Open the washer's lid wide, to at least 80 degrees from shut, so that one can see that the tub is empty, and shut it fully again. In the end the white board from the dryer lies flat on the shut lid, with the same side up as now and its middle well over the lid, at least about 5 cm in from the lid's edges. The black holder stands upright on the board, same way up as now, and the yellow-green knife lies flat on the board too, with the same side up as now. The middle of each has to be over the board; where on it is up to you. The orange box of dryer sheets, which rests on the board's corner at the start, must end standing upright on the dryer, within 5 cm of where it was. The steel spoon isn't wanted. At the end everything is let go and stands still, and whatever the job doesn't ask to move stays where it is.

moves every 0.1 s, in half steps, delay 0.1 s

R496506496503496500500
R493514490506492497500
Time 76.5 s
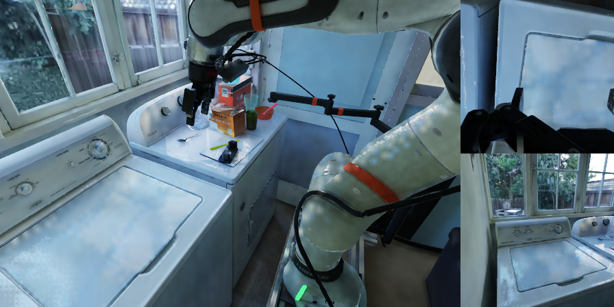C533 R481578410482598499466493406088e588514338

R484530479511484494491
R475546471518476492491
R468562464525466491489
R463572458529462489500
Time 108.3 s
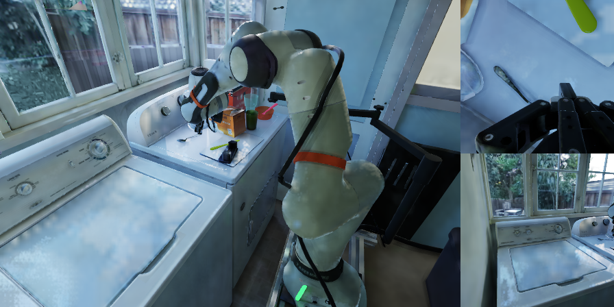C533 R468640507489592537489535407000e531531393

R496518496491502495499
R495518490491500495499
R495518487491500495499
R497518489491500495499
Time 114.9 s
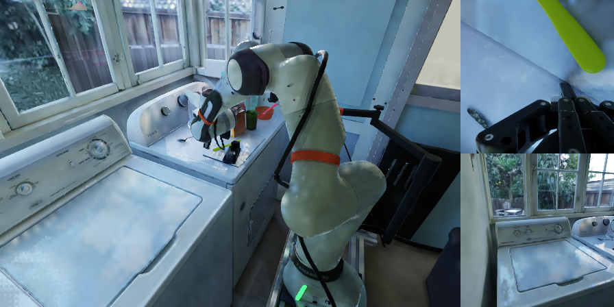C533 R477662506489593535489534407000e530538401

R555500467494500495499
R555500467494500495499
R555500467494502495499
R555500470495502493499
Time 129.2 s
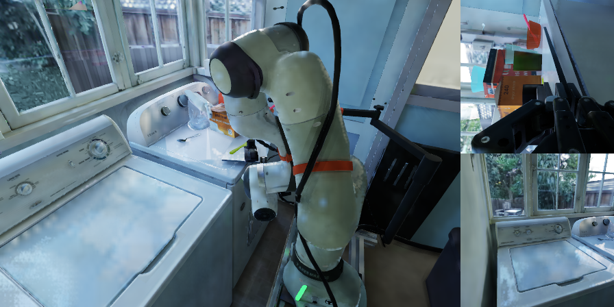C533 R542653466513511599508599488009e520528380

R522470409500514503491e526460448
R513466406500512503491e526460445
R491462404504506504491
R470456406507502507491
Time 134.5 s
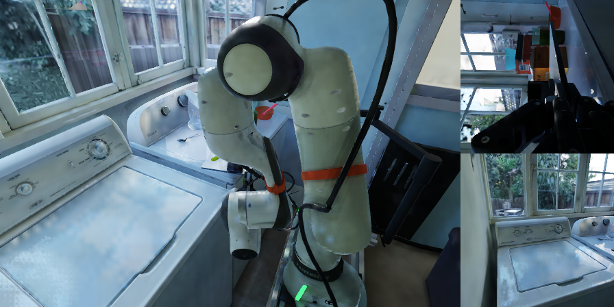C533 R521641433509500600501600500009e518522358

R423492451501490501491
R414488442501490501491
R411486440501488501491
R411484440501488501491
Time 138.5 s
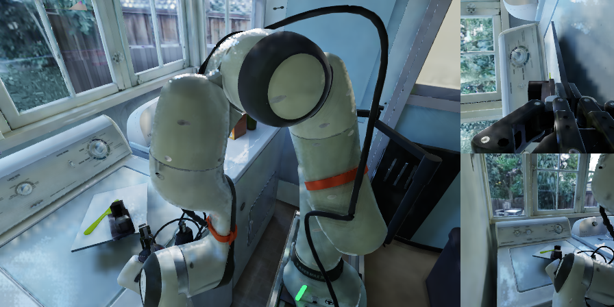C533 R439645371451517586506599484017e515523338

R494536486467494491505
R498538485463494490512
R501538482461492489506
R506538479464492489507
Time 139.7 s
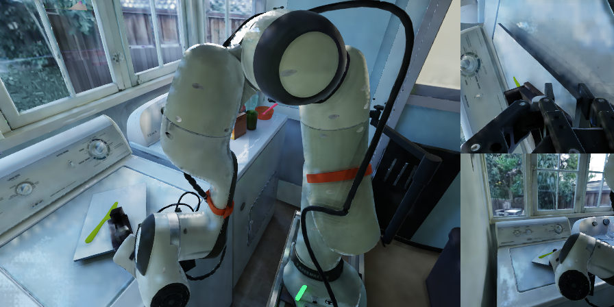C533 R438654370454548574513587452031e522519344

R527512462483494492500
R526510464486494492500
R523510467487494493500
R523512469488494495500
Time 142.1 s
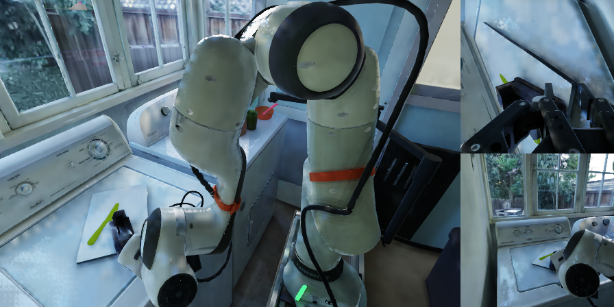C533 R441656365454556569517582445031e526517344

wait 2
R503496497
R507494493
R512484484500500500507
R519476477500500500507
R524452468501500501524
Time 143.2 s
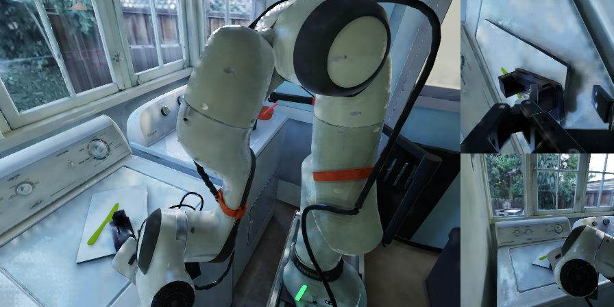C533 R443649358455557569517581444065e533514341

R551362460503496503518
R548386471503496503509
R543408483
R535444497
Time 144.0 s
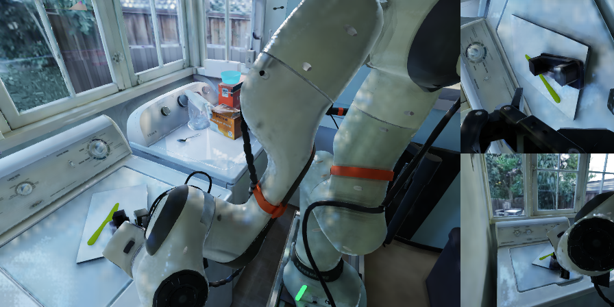C533 R449628350453556568516581444088e559509340

R516492506
R514492505
R510492504
R504494504
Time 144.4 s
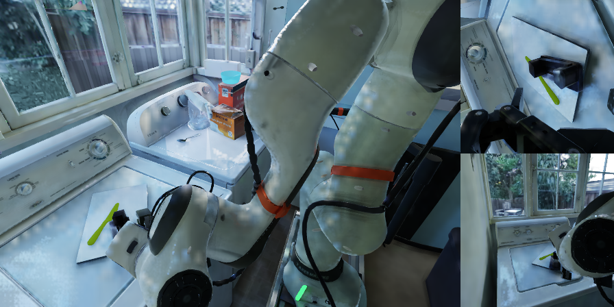C533 R450627350453556568517582445088e560509340

R502496504
R499500504
R497502503
R497504500
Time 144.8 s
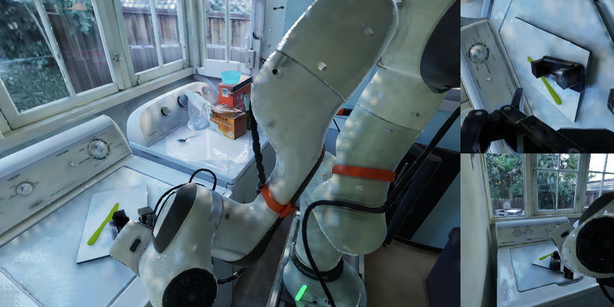C533 R451626350453555569517582446088e562509340

R497504500
R497504497
R497504497
R497502497
R497502497
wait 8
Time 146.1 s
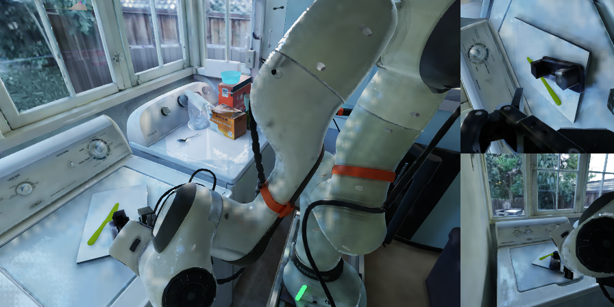C533 R451627350453556569517582445088e562509340

hold
hold
hold
hold
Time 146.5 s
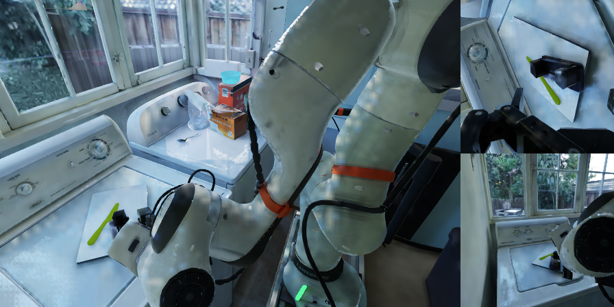C533 R450627350453556568517582445088e561509340

done
